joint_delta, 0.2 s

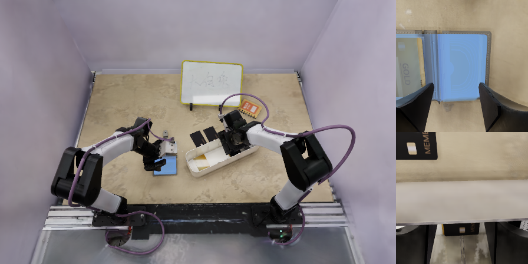R joints 30 95 52 -25 5 5, 287 -157 21, 35 9 -93, 39 -92 6, 63. L joints -18 85 43 -37 32 65, 217 166 33, -3 -56 -83, -100 -4 6, 63. Camera -159 13 957, 49 -1 -87, -1 -100 1

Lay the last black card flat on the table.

R497503496506490499495 L500500500500500500501
